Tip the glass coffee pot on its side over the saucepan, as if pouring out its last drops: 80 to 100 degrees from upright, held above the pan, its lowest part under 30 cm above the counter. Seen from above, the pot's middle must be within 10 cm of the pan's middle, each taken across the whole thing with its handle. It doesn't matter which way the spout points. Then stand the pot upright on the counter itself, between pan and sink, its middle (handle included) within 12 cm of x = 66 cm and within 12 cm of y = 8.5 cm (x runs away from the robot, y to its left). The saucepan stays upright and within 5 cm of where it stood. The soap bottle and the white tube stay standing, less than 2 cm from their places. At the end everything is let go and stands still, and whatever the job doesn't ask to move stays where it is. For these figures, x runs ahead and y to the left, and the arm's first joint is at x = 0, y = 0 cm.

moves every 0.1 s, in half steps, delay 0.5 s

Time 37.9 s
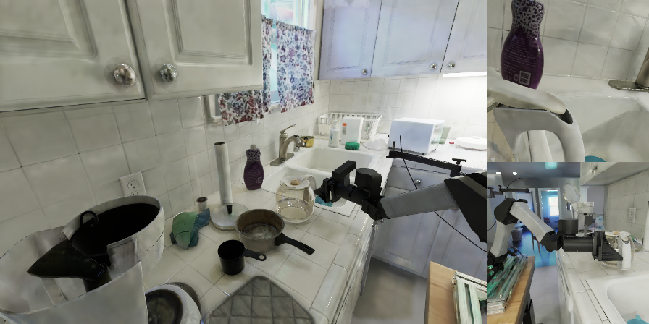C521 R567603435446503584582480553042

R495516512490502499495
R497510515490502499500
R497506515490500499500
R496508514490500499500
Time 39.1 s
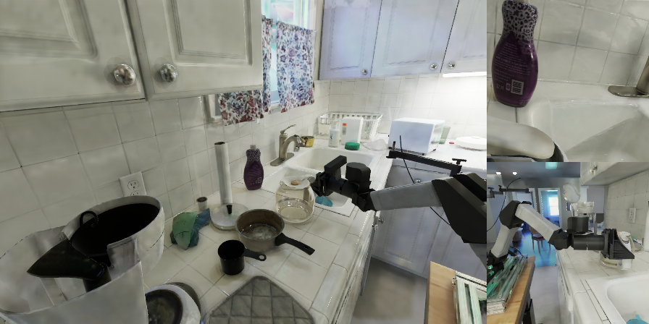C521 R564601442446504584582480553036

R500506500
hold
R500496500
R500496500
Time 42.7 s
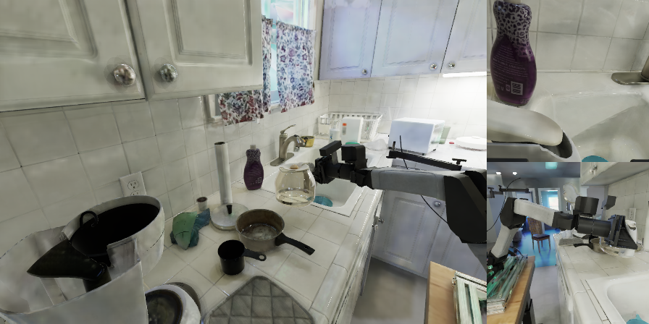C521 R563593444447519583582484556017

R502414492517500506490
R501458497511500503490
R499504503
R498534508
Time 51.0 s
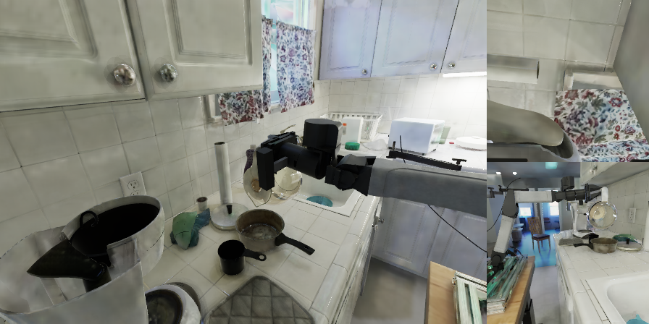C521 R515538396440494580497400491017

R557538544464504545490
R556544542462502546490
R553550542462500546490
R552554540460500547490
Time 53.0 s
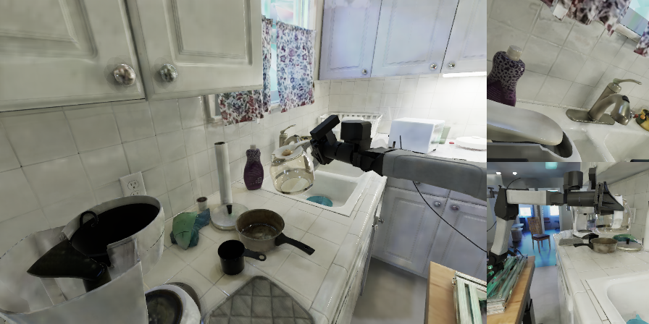C521 R560563432463507593582455536017

R485586510490492519490
R484582509496494518490
R489562509500494516490
R490558510500496516490
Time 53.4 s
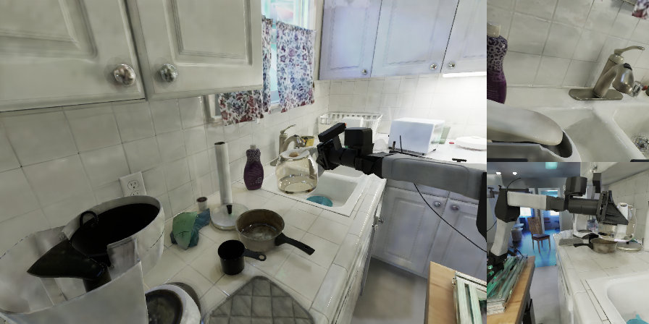C521 R568575437466514593587468537017

R490550510503496517490
R491546509503496517490
R491536509500496516490
R491534509499496514490
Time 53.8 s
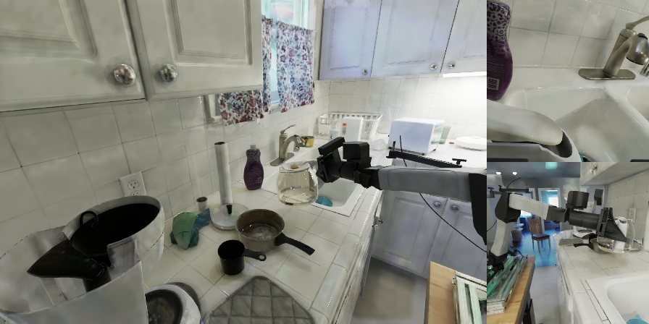C521 R568588437465519592588473539017

R490532508499496514490
R492534507499496514490
R492532507498496513490
R494536506496496514490
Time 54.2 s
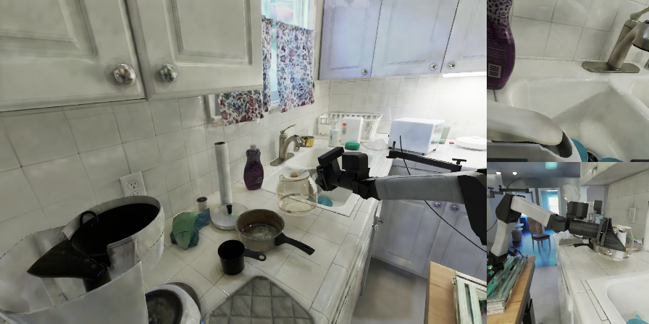C521 R568596437464518592588473539017

R493536504496496514490
R493536504496496514490
R493538504496496514490
R493534504495496512490
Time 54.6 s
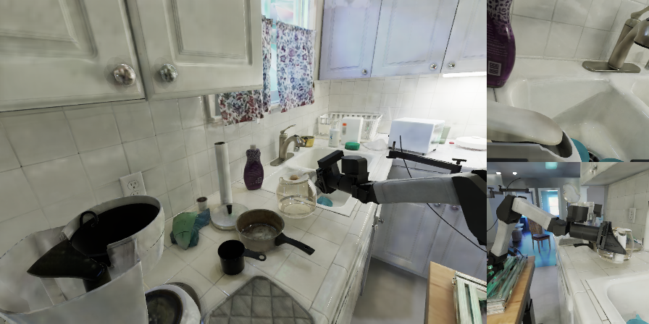C521 R567598438464516592588473539017

R493528504495496512490
R493526504495496512490
R493526504495496512490
R495524503495496512490
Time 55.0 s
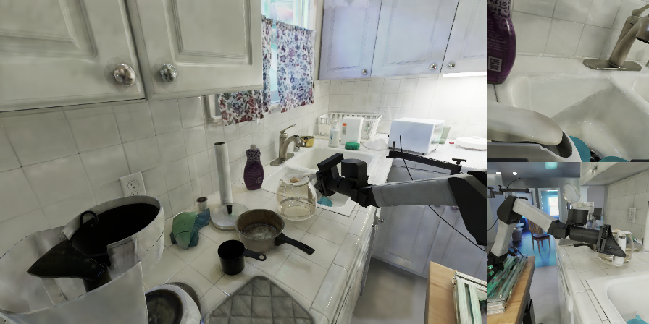C521 R567601438464516592588473539017

R497524502494496510490
R498518501494498506490
R500514500
R499510498
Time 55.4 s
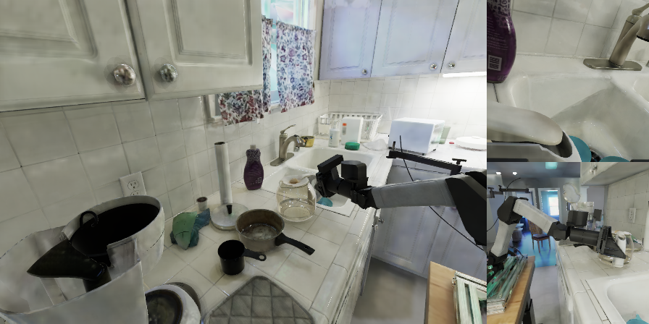C521 R567602438464515592588474539017

R499508498
R499508498
R499508498
R499506498
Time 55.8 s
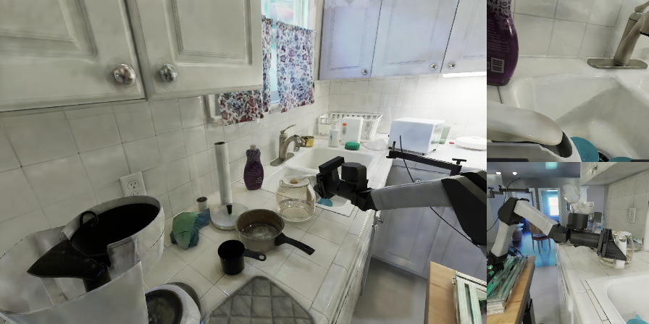C521 R567603438462515591589479540017

R499508498
R499506498
R502506499
R502506499
R499506498
R499506498
R502506499
R502506499499500498520
R502506499497500499520
R499506498499500498520
R499506498
R502506499
R502506499
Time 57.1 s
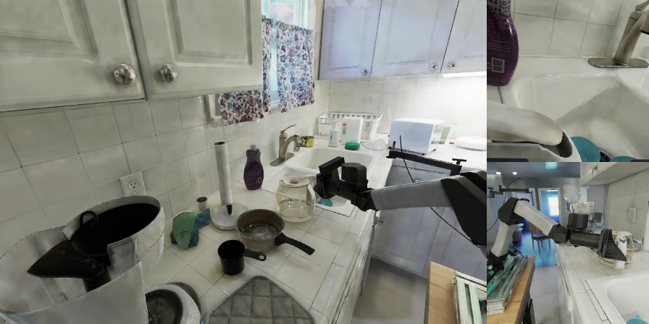C521 R567604438462515591589479540017

R502506499
R503500496
R505496493
R507494487
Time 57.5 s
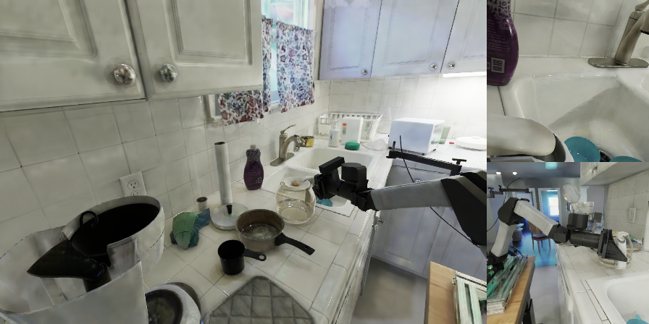C521 R567604438462515591589479540038

R508494482
R510492476
R508484477
R506470483
R507458487
R507458487
R505462488
R504468491
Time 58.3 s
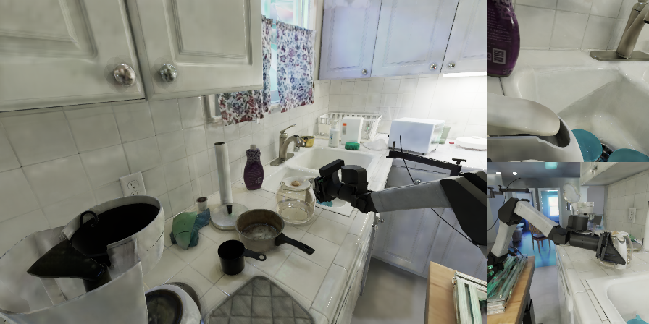C521 R567607437462518591589480541037

R503480496
hold
R500510500
R500512500
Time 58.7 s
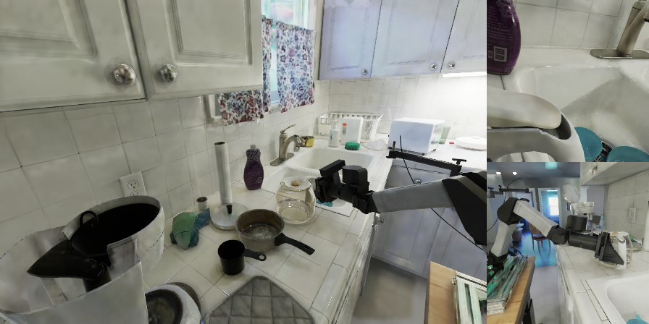C521 R568606436462517591589480541037

R500510500
R500510500
R501508502
R501506502
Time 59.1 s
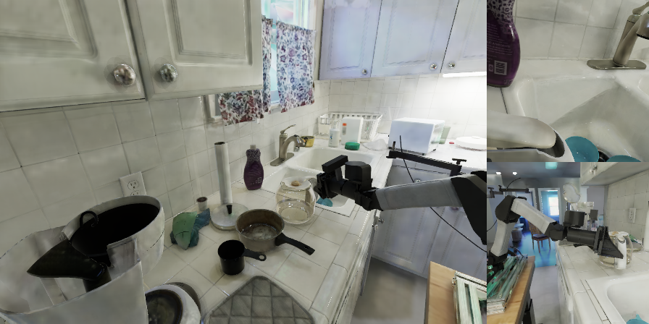C521 R568601435462514591589479540037

R501504502
R501504502
R501506502
R503502494498500501504
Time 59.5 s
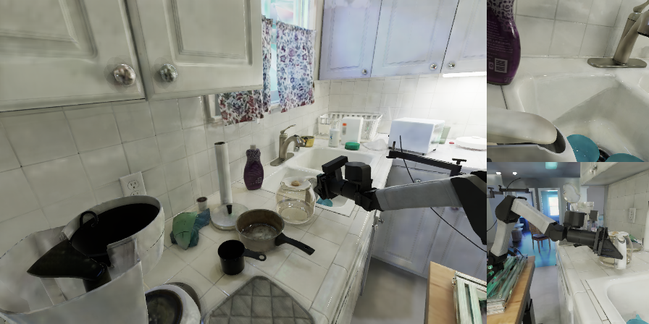C521 R568602435462515591589479541037

R506498485
R509496479
R511482475
R511462475
R511452475506500503500
R515446469506500503500
R519444460506500503500
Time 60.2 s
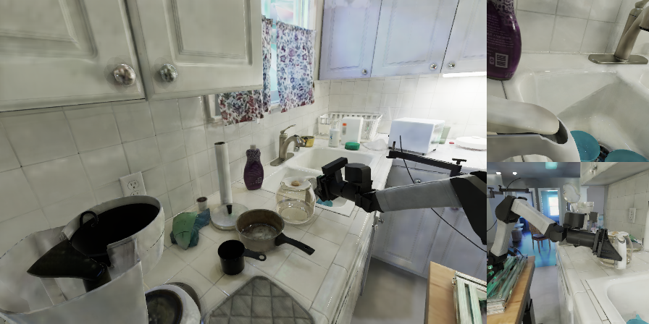C521 R568605434462517591589479541041

R527434442
R534422426
R535424428
R533434436
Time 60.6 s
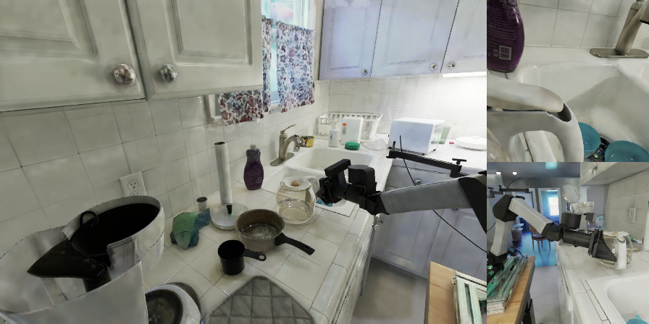C521 R570604430462518591589479541041

R522468461
R513504479492500498500
R508526489486500496500
R507530492486500496500
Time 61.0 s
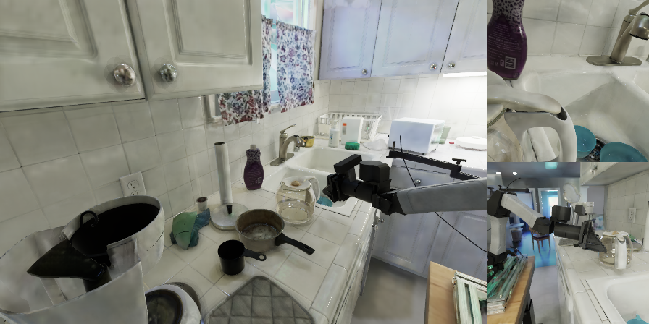C521 R573595421462515591589479541041

R505524493489500497500
R506518494492500498500
R504514495495500498500
R505508497
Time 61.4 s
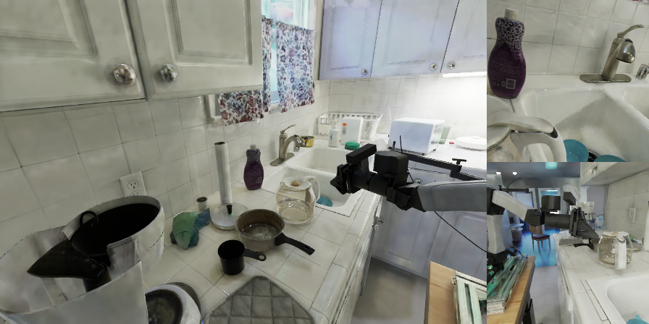C521 R576585416462510592589479539041

R502502499
R500498500
R499496498
R500494500
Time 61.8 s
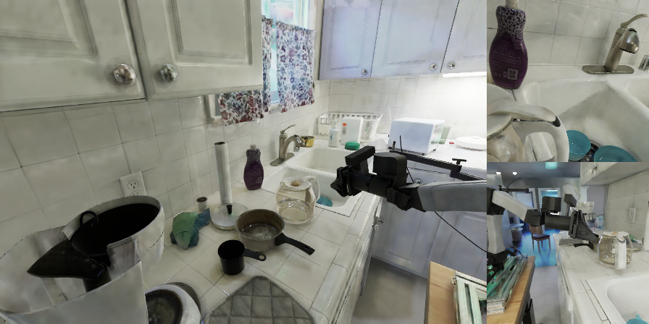C521 R576588415462514591589479540041

R500494500
R498494501
R500494500
R500494500
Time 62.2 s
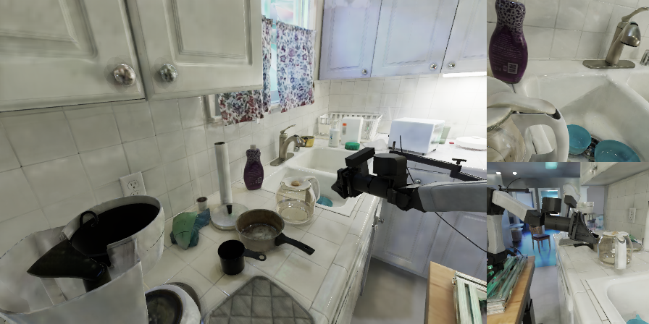C521 R577589415462516591589479541041

R500494500
R500494500
R500494500
R500494500
R500496500
R500496500
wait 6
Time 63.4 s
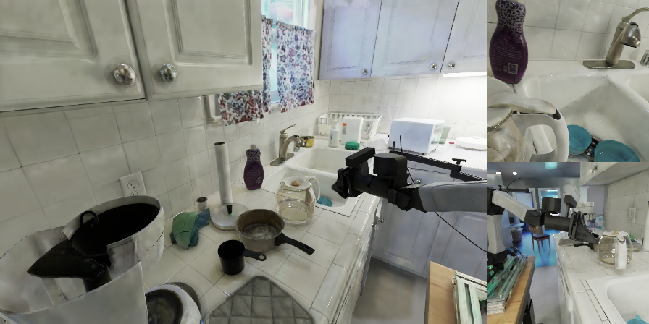C521 R577589415462516591589479541041

done
